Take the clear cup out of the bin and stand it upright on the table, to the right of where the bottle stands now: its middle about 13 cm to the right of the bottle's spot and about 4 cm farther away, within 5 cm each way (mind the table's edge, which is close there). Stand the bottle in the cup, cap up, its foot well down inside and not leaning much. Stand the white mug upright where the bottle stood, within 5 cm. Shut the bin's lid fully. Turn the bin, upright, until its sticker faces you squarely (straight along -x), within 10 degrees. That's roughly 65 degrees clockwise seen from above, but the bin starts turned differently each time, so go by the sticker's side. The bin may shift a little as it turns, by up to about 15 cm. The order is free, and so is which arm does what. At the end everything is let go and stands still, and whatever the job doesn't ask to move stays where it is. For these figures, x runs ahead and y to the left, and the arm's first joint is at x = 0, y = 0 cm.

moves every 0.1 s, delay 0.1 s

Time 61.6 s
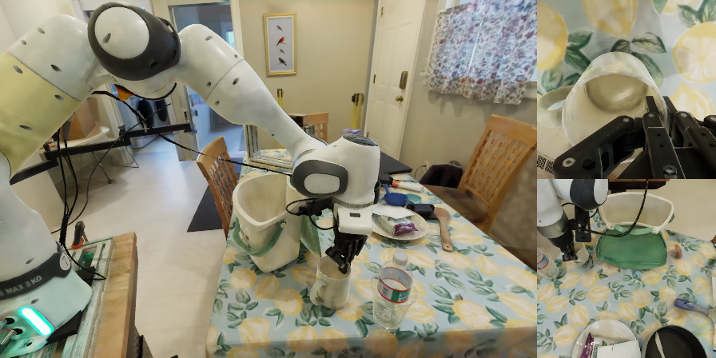C525 R544627371499600500582501557006e445496372

R506503501
R502501501
hold
hold
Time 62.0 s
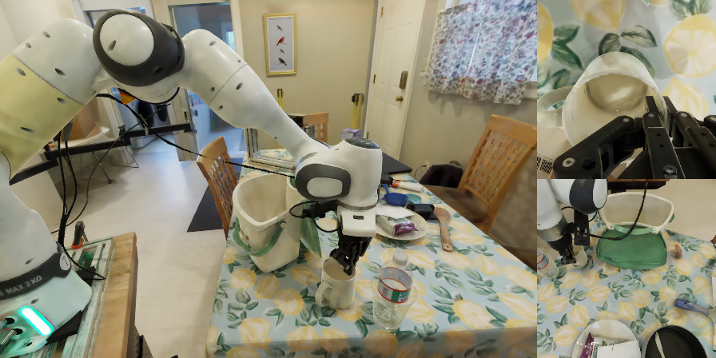C525 R546627371500600500583500556006e446498372

R498499500
R498499500
R498499500
R498500500
R498500500
R498499500
R498499500
R498499500500500501540
R498499500500500501540
R498498500500500501540
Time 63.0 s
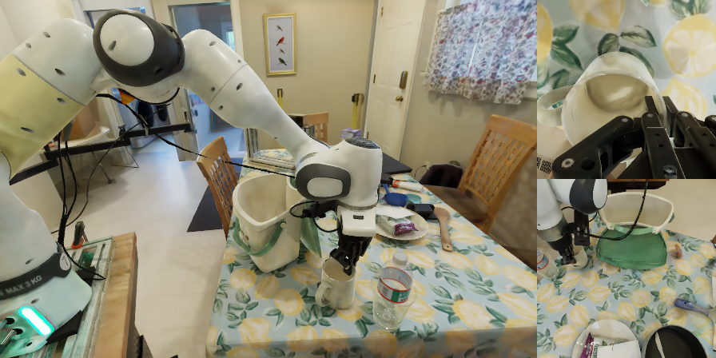C525 R546627371500600500583500556018e446498372

R498498500500500501538
R497477500500500501529
R496456501500500501519
R488446506505502503510
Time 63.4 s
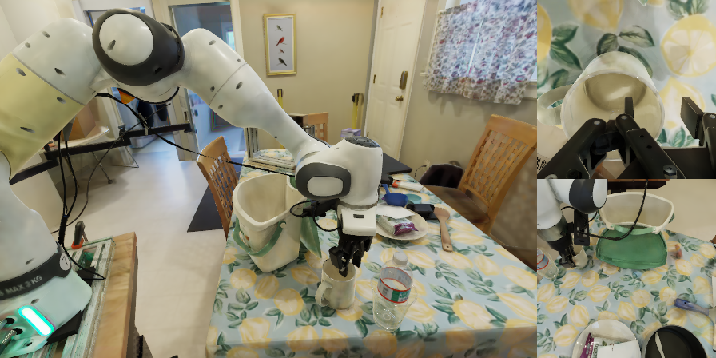C525 R547624372501600500583499556054e445495371

R478444510510503505500
R466453515515505508500
R458463519519506509500
R456471522521505510500
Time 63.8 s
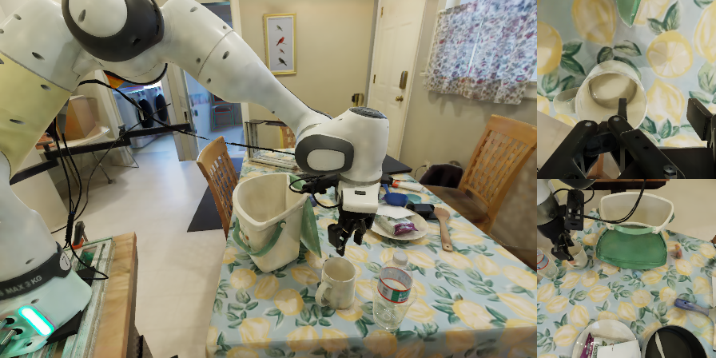C525 R543609376498599512586496551056e441486368

R457476522522504509500
R466483516517502507500
R470492516518502506500
R474499516518502506500
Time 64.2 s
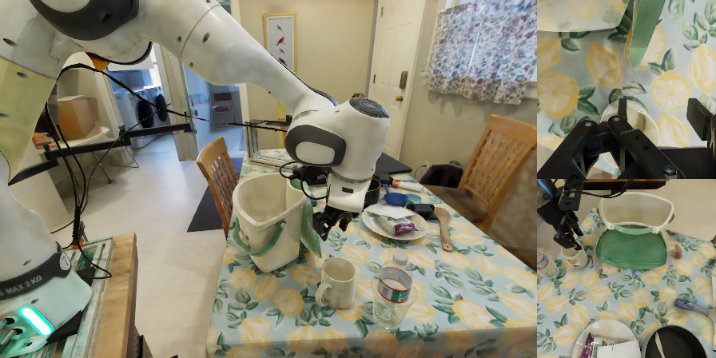C525 R535603382492595529589494545056e438480363

R478502513515502505500
R484507509512501505500
R488508507510500504500
R491509507510500503500
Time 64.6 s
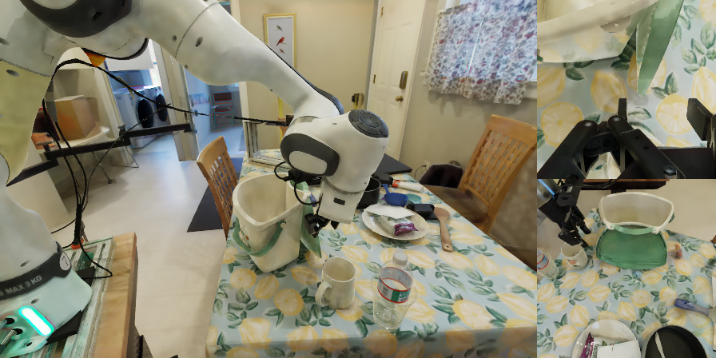C525 R530605386489590541591493541056e438479360

R494511505509500502500
R495513504508500502500
R496515503507500502500
R496515503506499503500
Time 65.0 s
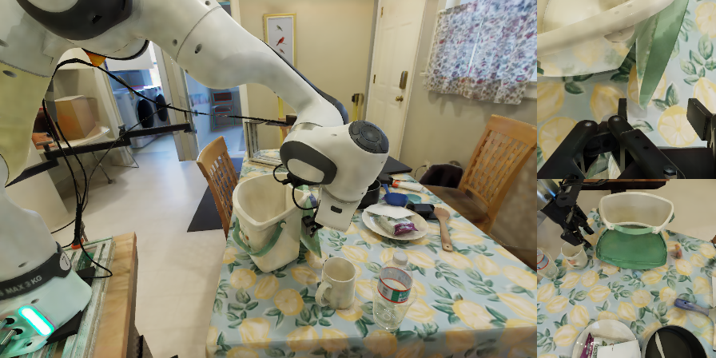C525 R529606388488587548592491538056e439479358

R497514502506499502500
R498511501505499502500
R500508501504499501500
R501506500503498500500
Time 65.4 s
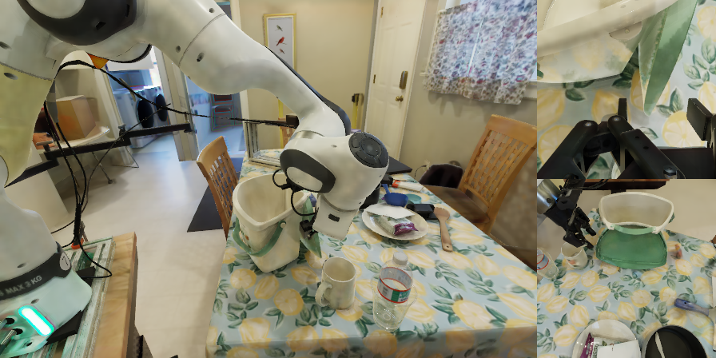C525 R528609388487585551592492537056e440480358

R502505500
R502505500
R502505500
R502505499
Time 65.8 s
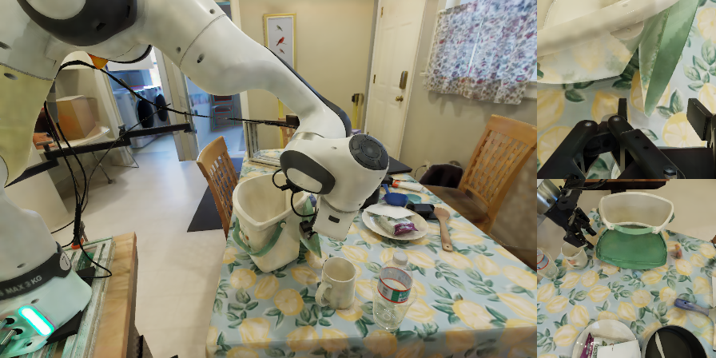C525 R528609389487585551592491538056e441481357

R502504499
R501503500
hold
hold
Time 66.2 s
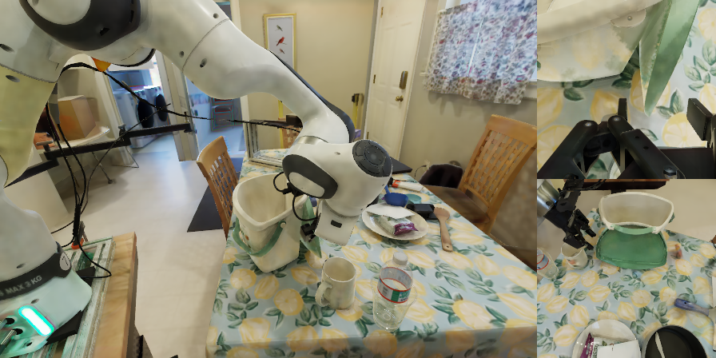C525 R528610388486584552592491539056e442482357

hold
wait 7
R498509506
R497520513
R495530519
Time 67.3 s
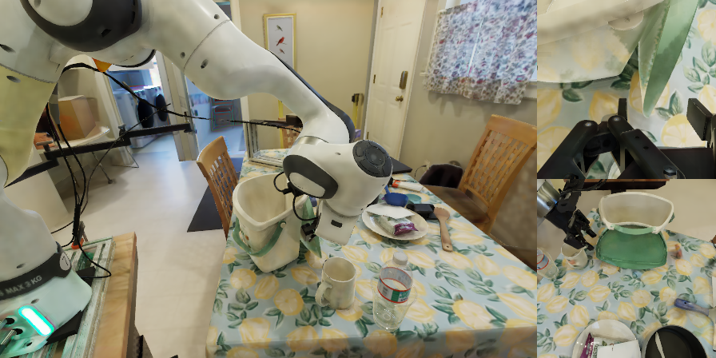C525 R528611390486584553592491539056e443483358

R496538522
R509533520499493494500
R521524517500487488500
R532513516502482484500
